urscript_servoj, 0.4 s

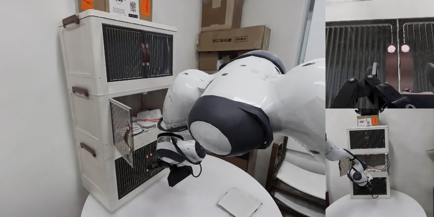R joints 39 52 -36 -99 148 153 -128, 766 76 154, 81 17 -56, -22 97 -2, 72. Camera 57 406 650, 85 -46 -26, -48 -87 -1
servoj([0.6831, 0.9102, -0.6299, -1.7325, 2.5838, 2.6787, -2.2327])
rq_move(45)

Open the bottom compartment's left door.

servoj([0.6227, 1.0036, -0.5928, -1.5667, 2.5374, 2.7424, -2.1361])
rq_move(44)
